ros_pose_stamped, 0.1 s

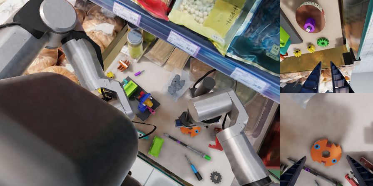R 359 -197 38, 0 0 -100, 63 -78 0, 95. L 219 159 105, 15 47 -87, -96 29 -1, 20. Camera 112 -112 886, 28 18 -94, 54 -84 0
right_pose: {position: {x: 0.3589, y: -0.1971, z: 0.0383}, orientation: {x: 0.942, y: 0.334, z: 0.000, w: 0.000}}
right_gripper: {position: 0.0950}
left_pose: {position: {x: 0.2187, y: 0.1592, z: 0.1053}, orientation: {x: -0.576, y: 0.776, z: 0.150, w: 0.209}}
left_gripper: {position: 0.0204}

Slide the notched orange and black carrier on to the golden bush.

right_pose: {position: {x: 0.3577, y: -0.1973, z: 0.0251}, orientation: {x: 0.943, y: 0.333, z: -0.002, w: 0.000}}
right_gripper: {position: 0.0953}
left_gripper: {position: 0.0193}
